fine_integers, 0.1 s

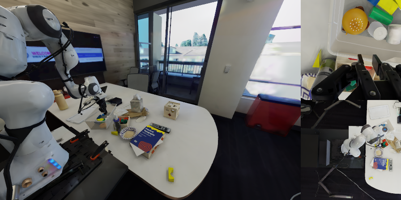R 452 212 155, 10 -9 -99, 77 64 2, 23. Camera -6 -540 655, 78 45 -44, 49 -87 -1
45236,21225,15507,12814,27273,-531,2317

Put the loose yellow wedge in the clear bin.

40683,14292,16795,13847,26354,-740,2338
